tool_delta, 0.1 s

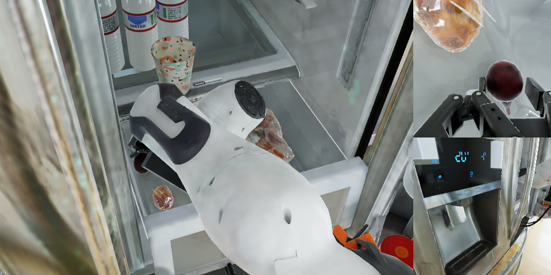R -124 766 644, -57 77 28, -78 -61 12, 51. Camera 812, 1 74 68, 100 -1 0

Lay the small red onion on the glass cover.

R500499500500501500499
